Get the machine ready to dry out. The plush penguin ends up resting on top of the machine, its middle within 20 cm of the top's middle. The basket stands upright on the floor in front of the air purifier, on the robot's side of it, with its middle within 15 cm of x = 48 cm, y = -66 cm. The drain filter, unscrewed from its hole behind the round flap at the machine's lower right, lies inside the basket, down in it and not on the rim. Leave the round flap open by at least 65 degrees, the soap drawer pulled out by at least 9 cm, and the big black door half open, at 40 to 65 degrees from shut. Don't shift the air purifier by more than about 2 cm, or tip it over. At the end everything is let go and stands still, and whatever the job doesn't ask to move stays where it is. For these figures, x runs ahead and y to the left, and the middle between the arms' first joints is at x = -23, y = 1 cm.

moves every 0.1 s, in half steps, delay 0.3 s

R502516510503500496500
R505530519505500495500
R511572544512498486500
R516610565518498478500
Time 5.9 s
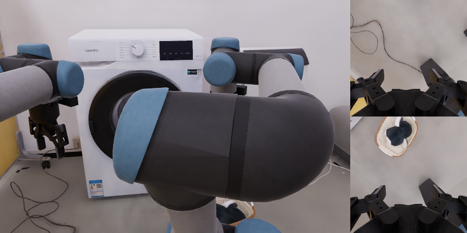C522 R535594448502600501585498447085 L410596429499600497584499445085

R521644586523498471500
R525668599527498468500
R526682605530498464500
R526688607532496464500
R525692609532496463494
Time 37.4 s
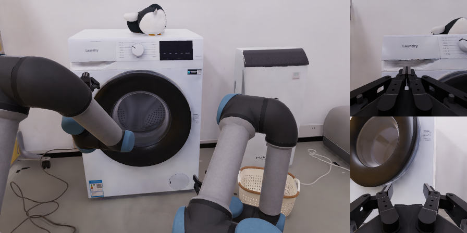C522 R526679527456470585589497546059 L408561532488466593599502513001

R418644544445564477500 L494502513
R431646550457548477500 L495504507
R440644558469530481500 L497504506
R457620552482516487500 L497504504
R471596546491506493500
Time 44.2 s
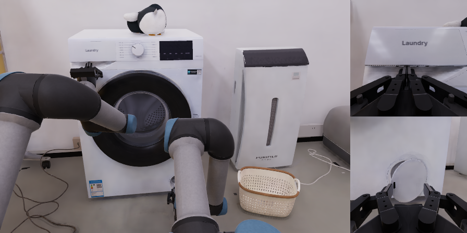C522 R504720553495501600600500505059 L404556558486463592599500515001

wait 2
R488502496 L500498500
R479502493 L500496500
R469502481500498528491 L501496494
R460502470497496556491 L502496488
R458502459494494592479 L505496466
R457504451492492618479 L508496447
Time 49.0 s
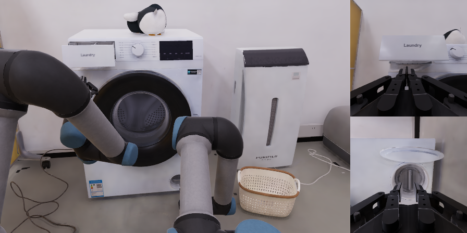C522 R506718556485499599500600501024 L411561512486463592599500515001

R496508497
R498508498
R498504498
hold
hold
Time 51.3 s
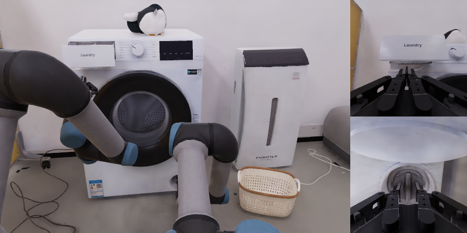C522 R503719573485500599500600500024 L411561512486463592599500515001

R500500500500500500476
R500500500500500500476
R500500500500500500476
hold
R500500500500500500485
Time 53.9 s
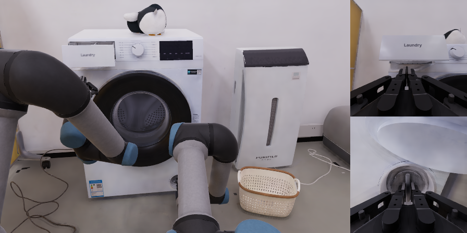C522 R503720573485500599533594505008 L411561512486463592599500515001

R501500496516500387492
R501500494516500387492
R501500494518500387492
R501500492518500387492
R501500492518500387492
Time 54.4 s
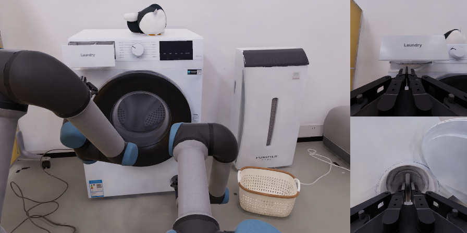C522 R502719573485500599579560512008 L411561512486463592599500515001

R501500492516500387492
R503500492512500409492
R503500494509500431492
R504500490505500456492
R504502488504500474492
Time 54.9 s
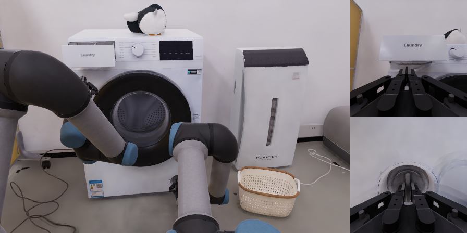C522 R502719572485500599599504515008 L411561512486463592599500515001

R504502486502500486492
R504500484501500494492
R504500486
R504500488
R503500492
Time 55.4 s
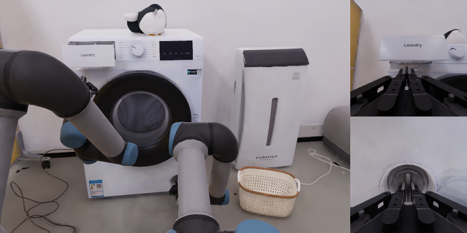C522 R502719571485500599597480515008 L411561512486463592599500515001

R503500494
hold
hold
hold
hold
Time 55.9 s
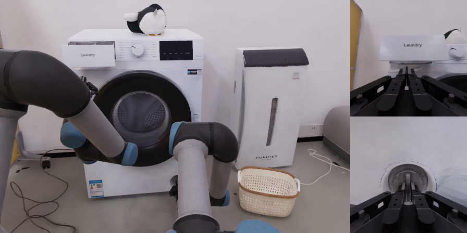C522 R503720569485500599597479515008 L411561512486463592599500515001

hold
R502496502
R502496502
R502498502
R501498494 L498502488489502504514
R502498486 L494504475481504507507
R505498470 L488510448460510512524
R507500457 L480516422443512515524
R510500435 L474524405433514516528
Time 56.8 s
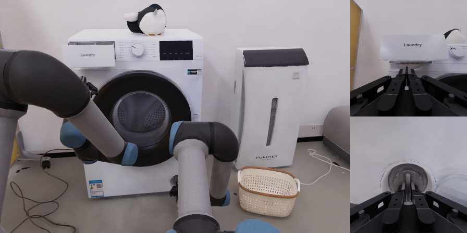C522 R503720569485500599597479515008 L411561512486463592599500515001

R513500417 L470530394425514515530
R514498397 L466536392425512513533
R517498381 L466540393425512511528
R521456378490502498492 L466544395428510507529
R525414376480504497492 L465546397428508505526
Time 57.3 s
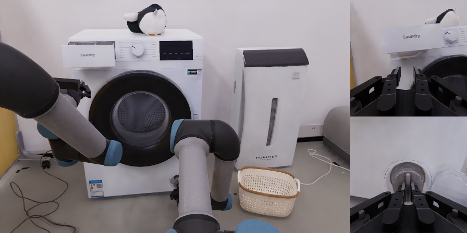C522 R504720561485500599597479515008 L408563502494491599599511507030

R537378394462506494492 L463548397431506501528
R546354410451508492492 L463550397431502499525
R565346431443512491492 L460554395430500497522
R579346446440514493492 L460556393428498495520
R600350457440516493492 L457560388427496491510
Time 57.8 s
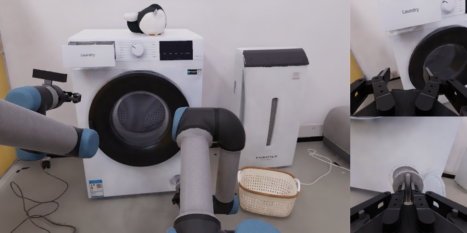C522 R508711544486508599597479515008 L403569487498528596599516497064

R614354467442518495492 L453562383423494488507
R635362477442522497492 L450566379421490486500
R652368483442524497492 L447570374420488481500
R675378495443528499492 L454560390432486483500
R692384502443530501492 L462550407444486485500
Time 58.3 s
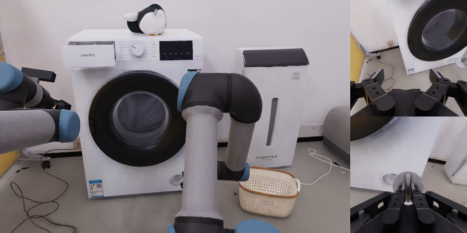C522 R520689537494538592597480515008 L397579471499562578599511492085

R707400508443530503492 L473532437461490488500
R718412514444532506492 L484516461477494492500
R728428517446530508492 L491506480488496496500
R734442520448530510492 L495500491
R737464523448530512492 L496498497
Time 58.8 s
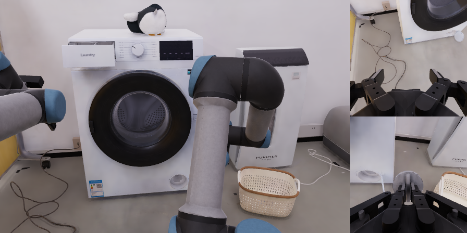C522 R547672536506564577598484506008 L391588455501585553600501496085

R739480525447528514492 L498496500
R735500525449526516492 L498494502
R729516526449524516492 L498496502
R707530522453520517492
R683542518455516517492
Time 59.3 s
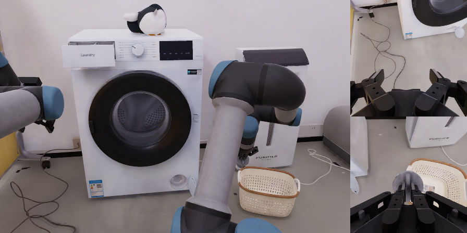C522 R582663540512583555599489495008 L390589454501587550600500498085

R640542514465512515492
R602538508474508512492
R562530504482506509492
R536522502489502504492
R518516501493502503492
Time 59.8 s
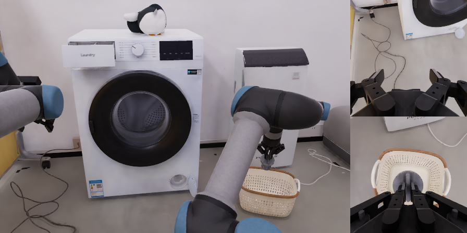C522 R611666544509594533599495487008 L390588454501587550600500498085

R508514499
R504512499
R502510498
R500510500
R500506500
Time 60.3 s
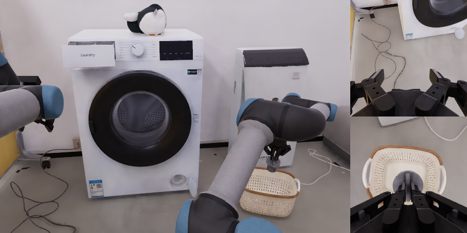C522 R617668544506596527599498485008 L390588454501586550600500498085

hold
hold
hold
hold
hold
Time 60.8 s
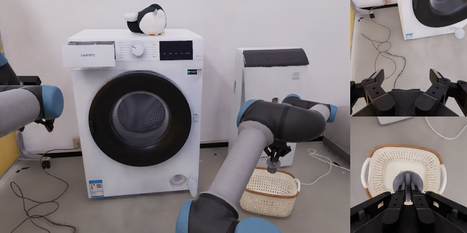C522 R618669544506596526599498485008 L390588454501586550600500498085

R498518502
R495536503
R491586507
R487632508
R486664510
R486684510
R490686511
R493682509
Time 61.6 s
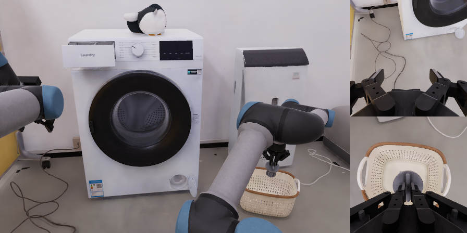C522 R617678545507596527599497485008 L390588454501587550600500498085

R496670510
R498658510
R499628506
R499600504
R500570502
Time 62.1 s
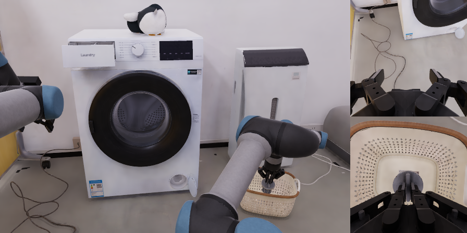C522 R616705546506596527599498485008 L390588454501587550600500498085

R500548502
R500528502
R500516502
R498508502500500500526
R498504502500500500526
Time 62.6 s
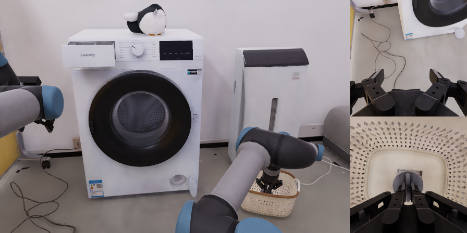C522 R616719547506596526599498485008 L390588454501587550600500498085

R498502502500500500526
R498502500500500500526
R498502500500500500521
R500502500500500500506
hold
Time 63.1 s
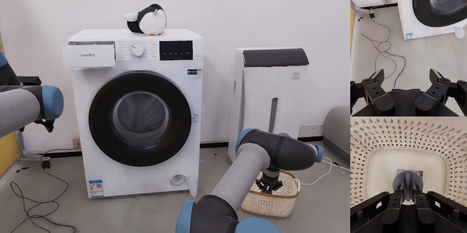C522 R616720547506596526599498485021 L390588454501587550600500498085

hold
hold
hold
hold
hold
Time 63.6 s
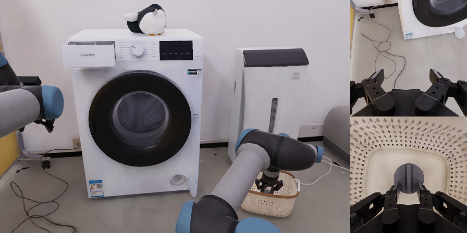C522 R616720547506596526599498485034 L390588454501587550600500498085

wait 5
R500492498
R499486496
R497464491
R496442487
R498402486
R498370486
R500340490
R501318492
R501304492
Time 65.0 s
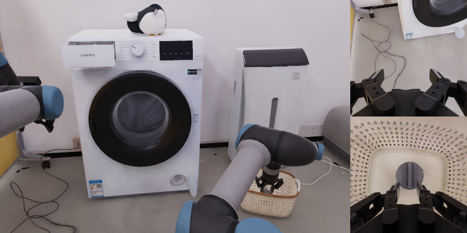C522 R615715546506596526599498485034 L390588454501587550600500498085

R501298492
R499316496520500499500
R498336500540502500500
R491350503561500499496
R485358504577498500500
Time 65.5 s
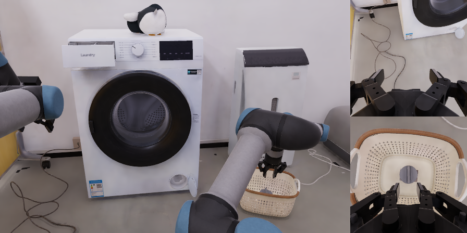C522 R615689544506596526599498485034 L390588454501587550600500498085

R475362502585492497493
R467360501592488496490
R457360501594482492492
R449360500595476488494
R437358500594470484493
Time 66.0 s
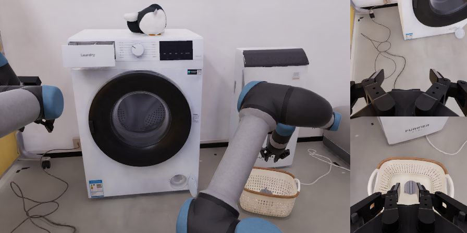C522 R614668545506584554599502485031 L390588454501587550600500498085

R427358499592464480500
R415356497591456476494
R406354495590448469494
R389350495589440461492
R378348493588432455493
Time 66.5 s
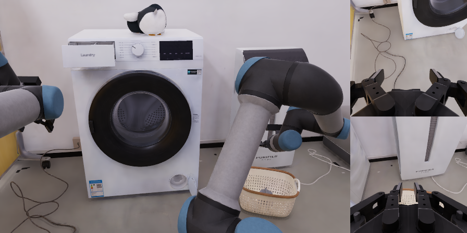C522 R606648546500548588600501499023 L390588454501587550600500498085

R359342494588420443491
R343338492585412434492
R329338492581402422490
R319340492579398411492
R313346493572396402490
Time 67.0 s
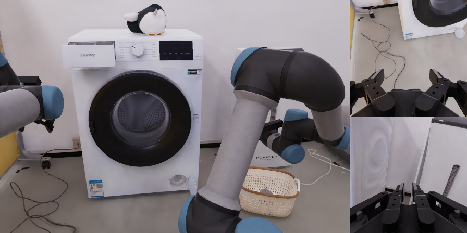C522 R591628547479509597595479523016 L390588454501587550600500498085

R310352497567396393492
R312360501563400384493
R315368504559404380494
R322378511558412373500
R327386518561418370500
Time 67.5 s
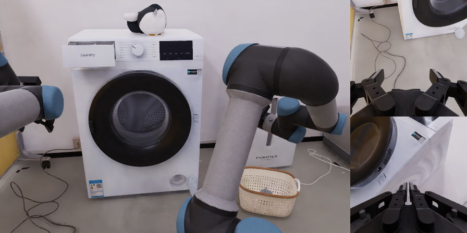C522 R562601547428494569550426545005 L390588454501587550600500498085

R334396527564430364500
R341404534570438363500
R349418545562450388499
R356428554552460415499
R383446553535472447499
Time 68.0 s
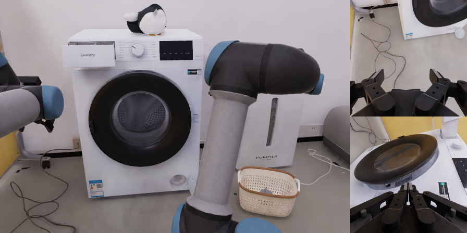C522 R535585549412533533474407524001 L390588454501587550600500498085

R404464546521480469499
R436480533513486484499
R460490520505492493499
R480494511503496496499
R489496504
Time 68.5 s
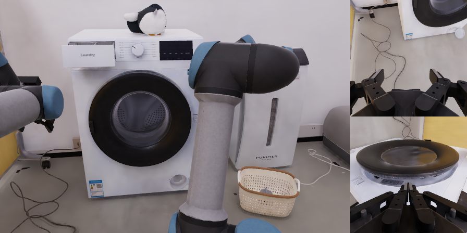C522 R515575556425561527435424494001 L390588454501587550600500498085

R496498501
hold
hold
hold
hold
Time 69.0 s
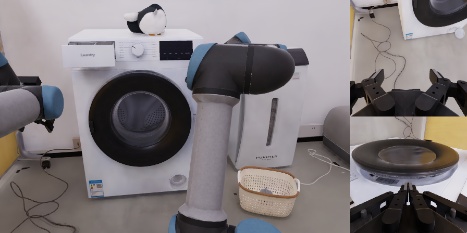C522 R512574558426562527434426491001 L390588454501587550600500498085

hold
R493506505
R486514512
R468530525
R454544537
R447548538
R448548536
R451544529
R456538523
R465532517
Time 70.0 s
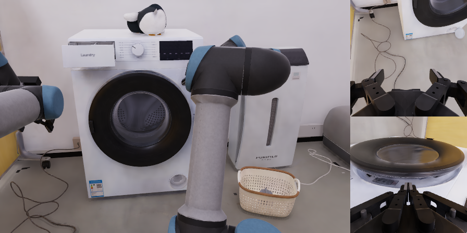C522 R507579562426562526434426491001 L390588454501587550600500498085

R472526512
R481518507
R489512504
R494508501
R498506502
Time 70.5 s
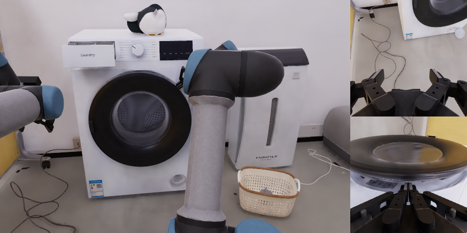C522 R501584565426562527434426490001 L390588454501587550600500498085

R499506492
R502506484
R506504464500504500499
R511500445500506500499
R513496415500510500499
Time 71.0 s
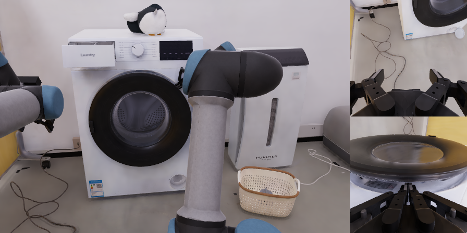C522 R500585565426562527434426490001 L390588454501587550600500498085

R515496391500512500499
R514496371502516500499
R510496356502518500499
R505496349502518500499
R500496344500518500499
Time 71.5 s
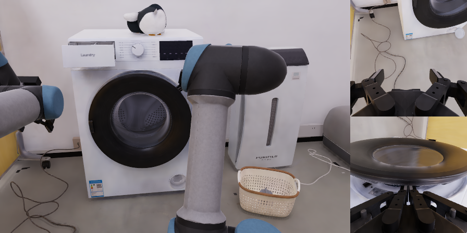C522 R500586556427562529434426493001 L390588454501587550600500498085

R492496343500518500499
R486496342500518500499
R476496342500518500499
R470498343500518500499
R461498346502520500499
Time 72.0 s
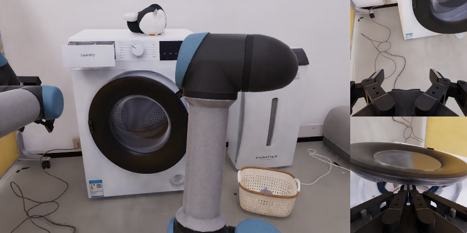C522 R500585534430562535433426499001 L390588454501587550600500498085

R455498347502520500499
R446498350502518500499
R440498351500518500499
R433500358500518500499
R428500363500518500499
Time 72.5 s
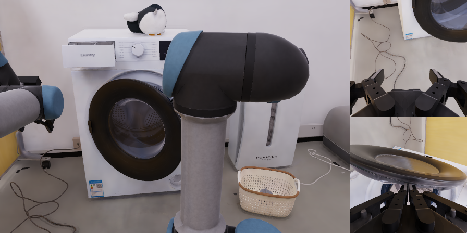C522 R496585511434562542433426505001 L390588454501587550600500498085

R430500376500516500499
R432500388500514500499
R440500406500512500499
R448500421500510500499
R459500441502508500499
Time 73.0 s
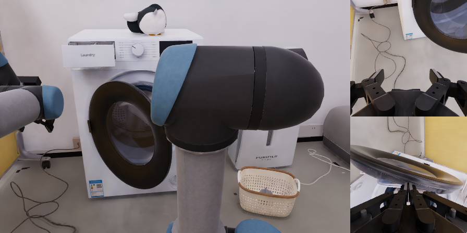C522 R486585491438562548434426512001 L390588454501587550600500498085

R470498457502506500499
R480498473
R489498482
R494500489
R497500493
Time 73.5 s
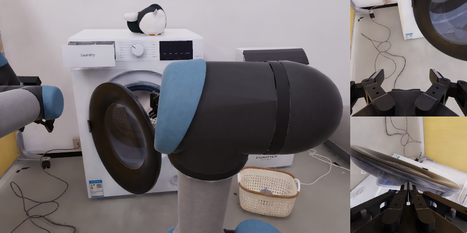C522 R478585480441562551435426515001 L390588454501587550600500498085

R499500496
hold
hold
R505494493
R510490489
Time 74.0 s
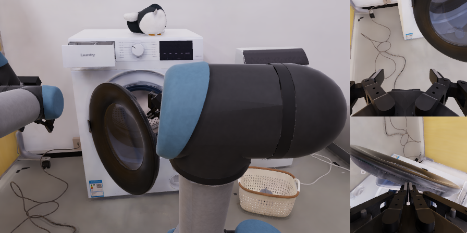C522 R477585478441562552435426515001 L390588454501587550600500498085

R524474477
R537462469
R562452463498500500514
R585446461500500500511
R623444467500500500540
R654446475500500500540
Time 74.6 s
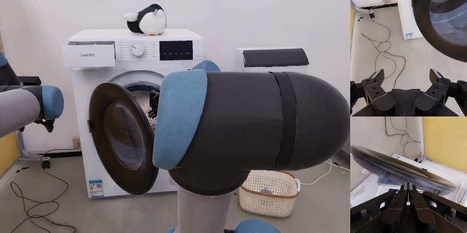C522 R479583476441562552435426515001 L390588454501587550600500498085

R671450482500500500540
R678452485502500500540
R651458489502500502540
R623466491502502502540
R582474495502502502540
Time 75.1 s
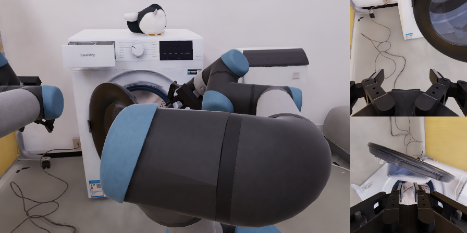C522 R498576471441563551434426515029 L390588454501587550600500498085

R551482498502502500534
R528488500502500500527
R514492500502500500516
R508494501
R506494503
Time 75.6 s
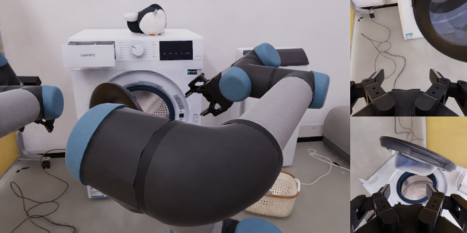C522 R515572470441562551435426515075 L390588454501587550600500498085

R504494503
R502496502
hold
hold
hold
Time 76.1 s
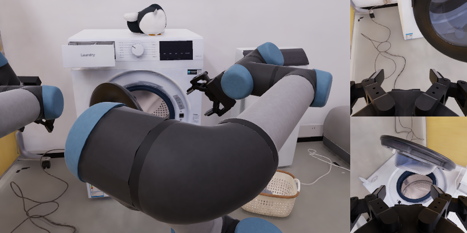C522 R516571470441562552435426515085 L390588454501587550600500498085

hold
hold
hold
hold
hold
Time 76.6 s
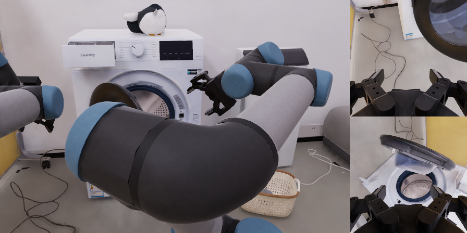C522 R516571470441562552435426515085 L390588454501587550600500498085

hold
hold
hold
hold
hold
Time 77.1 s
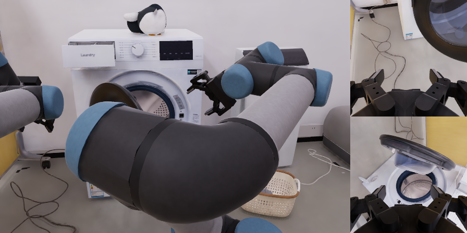C522 R516570470441562552435426515085 L390588454501587550600500498085

hold
hold
hold
hold
hold
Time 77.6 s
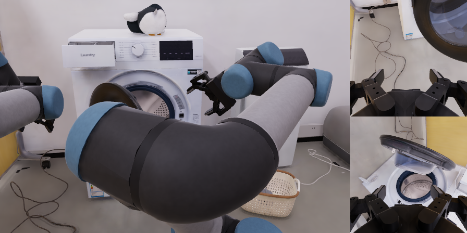C522 R516571470441562552435426515085 L390588454501587550600500498085

done
